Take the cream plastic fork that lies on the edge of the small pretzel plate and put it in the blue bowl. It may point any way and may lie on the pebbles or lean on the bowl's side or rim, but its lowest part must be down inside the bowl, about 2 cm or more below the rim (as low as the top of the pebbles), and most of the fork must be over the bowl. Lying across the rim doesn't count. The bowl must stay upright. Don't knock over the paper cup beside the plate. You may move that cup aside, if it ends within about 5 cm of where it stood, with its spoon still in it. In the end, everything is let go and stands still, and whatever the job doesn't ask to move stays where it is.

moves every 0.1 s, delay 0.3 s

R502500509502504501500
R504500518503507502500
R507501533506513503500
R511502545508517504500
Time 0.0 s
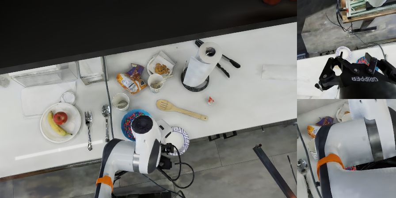C575 R510761259517596479402518505087e470659163

R512503544507517504500
R515504547507518504500
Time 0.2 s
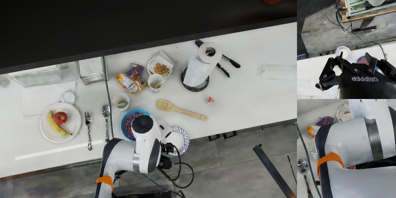C575 R510761261516597480402518508087e470659164

R516505550508519505500
R515504546507518504500
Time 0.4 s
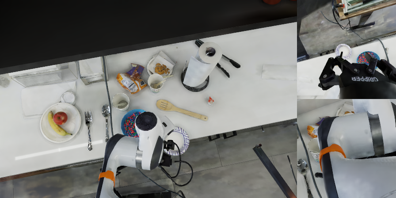C575 R511761266513598483402516516087e471659167

R516505547508518504500
R517506549508519504500
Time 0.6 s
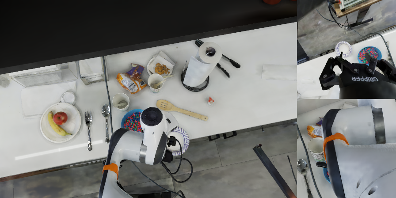C575 R512762271509598485404513524087e472659172

R515506544507517504500
R517507546507518505500
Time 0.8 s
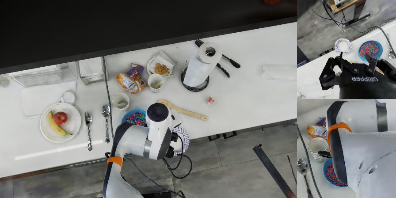C575 R513762276507599487405510530087e472659176

R518508548508519505500
R517507544507518504500
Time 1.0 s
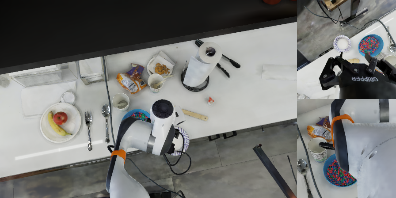C575 R515764283504600492409507540087e474660181

R519508546508518504489
R519509548508519504488
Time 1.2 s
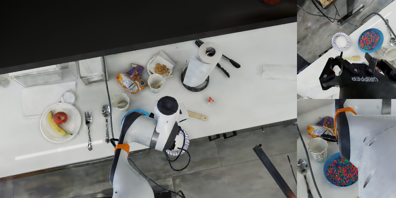C575 R517765289501600495412503548087e475662185

R517508544508517504491
R519510545508518504489
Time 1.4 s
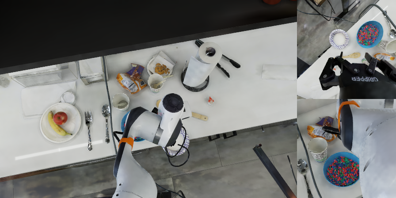C575 R519766295498600499416499555086e476663190

R520512547508519504488
R518510543507518504491
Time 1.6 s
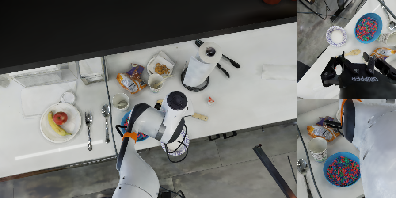C575 R521767300496600503421495561076e477664194

R519512545507518504489
R519513548508519504488
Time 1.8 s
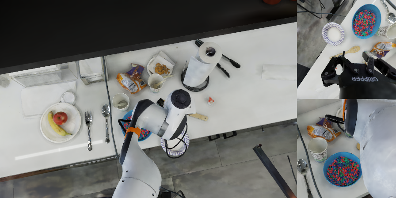C575 R523769306495600507427491567068e478666198

R517511543508517504492
R518513545508518504489
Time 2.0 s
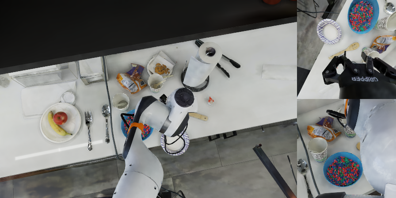C575 R525771311493599511433487573063e479668201

R518515547508519504488
R516513543507517504488
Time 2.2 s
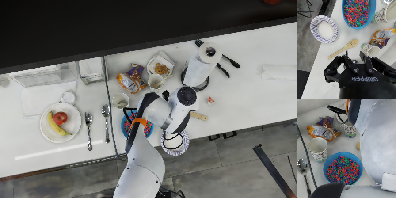C575 R527773317493599515439483578052e480670205

R515515546508518504486
R515516548509519505489
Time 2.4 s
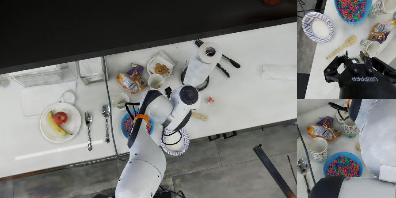C575 R529775322492598520446479582048e481673209

R513514544508517504492
R512515543508517504500
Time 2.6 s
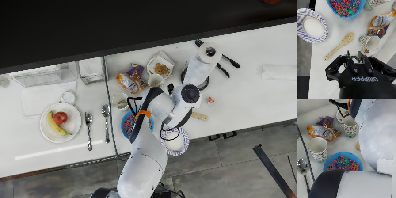C575 R530777328492597523453476585039e482675212

R510514541507516504500
R509512539507515504500
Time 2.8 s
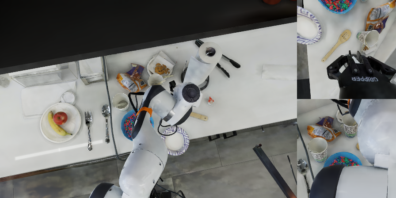C575 R532779333493596528461472588029e483678216

R508510535507513504500
R507506526505509503500
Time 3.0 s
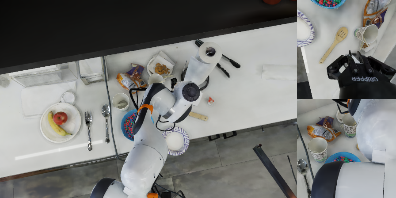C575 R533782338494595531468468589029e484681219

R506504522504507502500
R505503520503506502500
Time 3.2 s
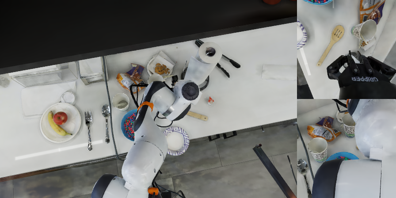C575 R534784343494594534475465590029e484684222

R504502520503505502500
R504503519503504502500
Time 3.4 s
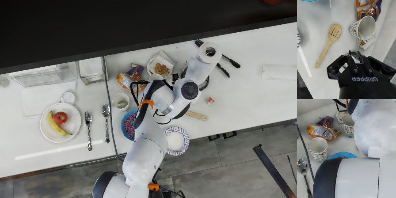C575 R534786345495593536478464591029e485686224

R504503518503504502500
R504503518503504502500
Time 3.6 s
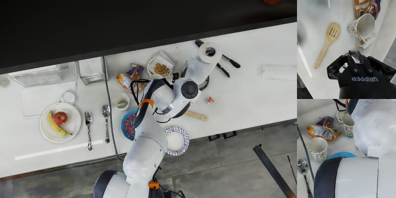C575 R534786347495593537480463591029e485687225

R504503518503504502500
R504502516503504501500
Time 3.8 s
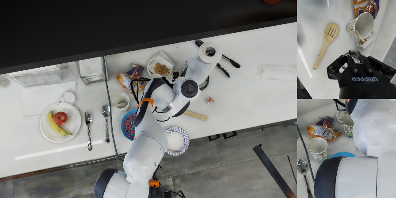C575 R534787349495593537481463591029e485688226

R504501513503503501500
R503500510502503501500
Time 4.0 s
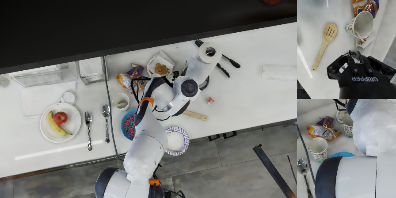C575 R534787350495592538482462591029e485689226

R503499508502502501500
R502498508502502501500
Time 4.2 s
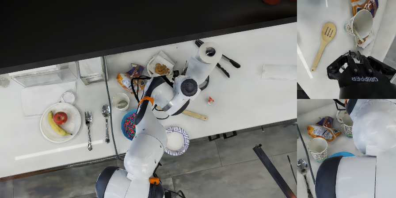C575 R535788351495592538483462591029e485690227

R502498507502502501500
R502498506
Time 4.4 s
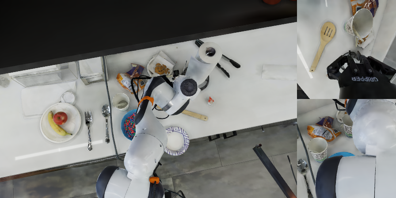C575 R535788352496592538483461591029e485691227

R502500504
R501500503
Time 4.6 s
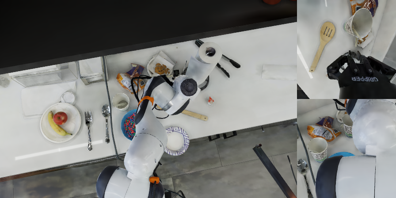C575 R535788352496592539484461591029e485691228

hold
hold
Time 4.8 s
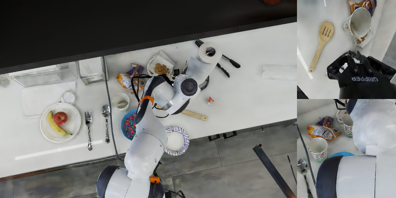C575 R535788353496592540485460590029e486691228

hold
hold
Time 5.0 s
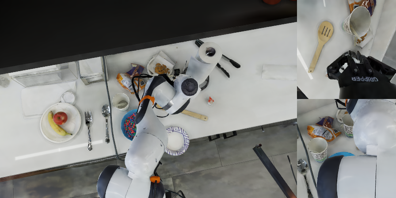C575 R535788354496592540485460590029e486691228

hold
hold
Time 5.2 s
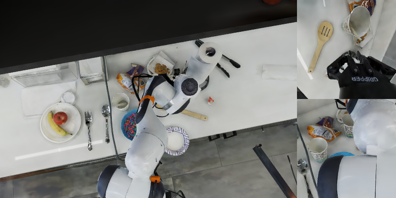C575 R535788354495591540485460590029e486692228

R500507504
R499514510
R499526519
R499535527
R500534528
R501535530
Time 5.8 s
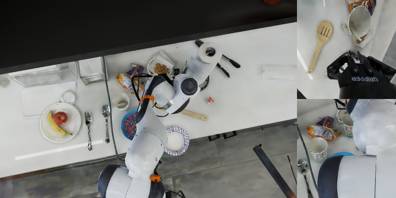C575 R535789355495592540485460590029e486693229

R502532529
R503529528
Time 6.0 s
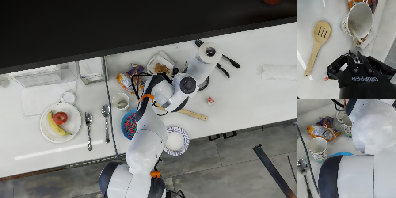C575 R534794358495592540485460590029e487697232

R503520521
R503517518
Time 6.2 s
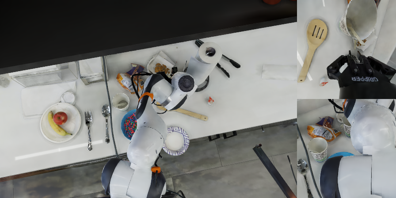C575 R534799361495592540485460591029e487702235

R502514515
R501512513
